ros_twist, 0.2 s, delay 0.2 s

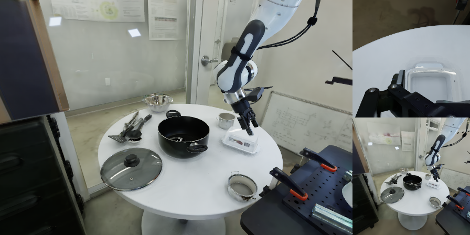R 412 -120 105, -56 -23 -79, -36 93 -2, 88. Camera 45 569 520, 73 -51 -45, -56 -83 2

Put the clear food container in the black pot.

twist: {linear: {x: 0.000, y: -0.002, z: 0.002}, angular: {x: 0.00, y: 0.00, z: 0.02}}
gripper: {position: 0.087}
